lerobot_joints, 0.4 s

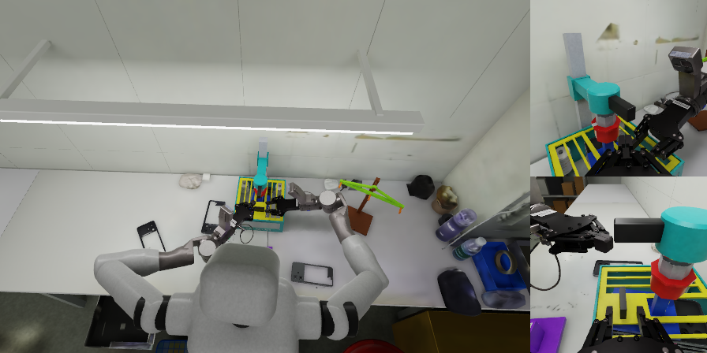R joints 40 39 -44 -75 34 3 66, 469 -56 145, 5 94 -34, 100 -5 0, 32. L joints -49 51 91 -120 -50 -12 37, 447 5 218, 79 -61 0, -61 -79 0, 0. Camera -126 -46 1235, 57 1 -82, 3 -100 1
{"right_j1.pos": 40.0, "right_j2.pos": 39.5, "right_j3.pos": -44.5, "right_j4.pos": -74.5, "right_j5.pos": 34.0, "right_j6.pos": 2.9, "right_j7.pos": 66.0, "right_grip.pos": 45, "left_j1.pos": -49.2, "left_j2.pos": 50.8, "left_j3.pos": 90.5, "left_j4.pos": -120.4, "left_j5.pos": -50.1, "left_j6.pos": -12.2, "left_j7.pos": 37.1, "left_grip.pos": 0}

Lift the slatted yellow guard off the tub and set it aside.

{"right_j1.pos": 39.6, "right_j2.pos": 37.5, "right_j3.pos": -45.4, "right_j4.pos": -73.6, "right_j5.pos": 32.8, "right_j6.pos": 2.4, "right_j7.pos": 64.4, "right_grip.pos": 46, "left_j1.pos": -49.2, "left_j2.pos": 50.8, "left_j3.pos": 90.6, "left_j4.pos": -120.4, "left_j5.pos": -50.0, "left_j6.pos": -12.3, "left_j7.pos": 37.0, "left_grip.pos": 0}
